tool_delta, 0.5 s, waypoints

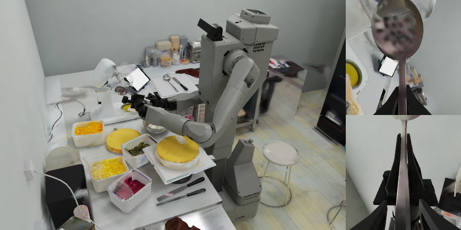R -179 1046 1692, -74 -47 -48, -41 88 -22, 38. L -259 1015 1713, -43 -3 90, 38 -91 15, 9. Camera 1321, 0 56 83, 100 0 0

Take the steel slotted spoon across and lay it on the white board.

R498501505500500501462 L503504500500499500491
